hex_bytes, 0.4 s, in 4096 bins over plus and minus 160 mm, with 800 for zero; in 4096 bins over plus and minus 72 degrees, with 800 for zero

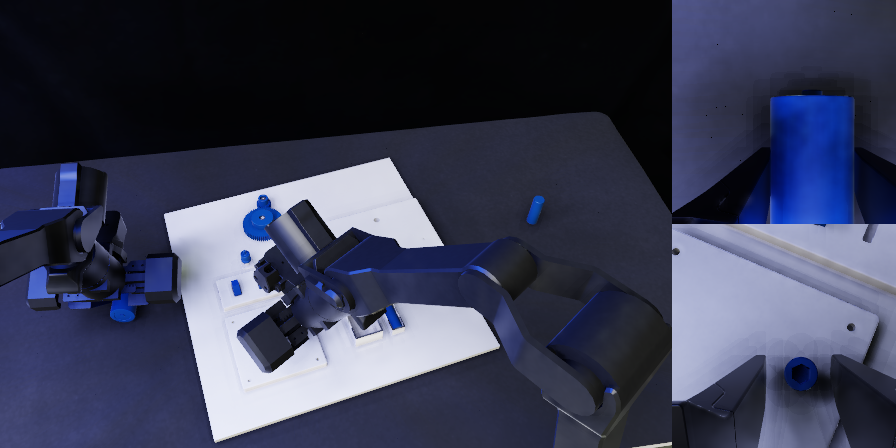R -61 700 437, -36 87 34, 72 3 69, 26. L -299 710 480, -2 94 34, 100 0 6, 29. Camera 734, -1 76 65, 100 1 0

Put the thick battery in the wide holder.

80C8156C87FA801804B8C80D7FD7EA7FF7F9800BEB
